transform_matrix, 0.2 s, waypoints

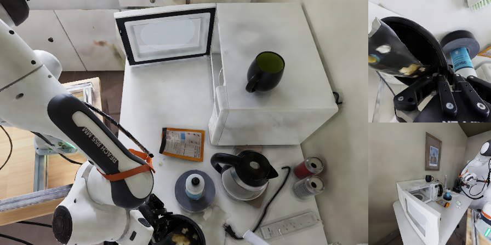R 328 -432 191, 55 -1 -84, 6 100 2, 12. Camera 357 -515 960, 11 45 -89, 97 -24 0
matrix: -0.834 0.055 0.549 0.328 0.058 0.998 -0.012 -0.432 -0.549 0.022 -0.836 0.191; gripper: 0.012

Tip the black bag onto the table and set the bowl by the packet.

matrix: -0.707 0.099 0.700 0.304 0.111 0.993 -0.028 -0.447 -0.698 0.058 -0.714 0.138; gripper: 0.000
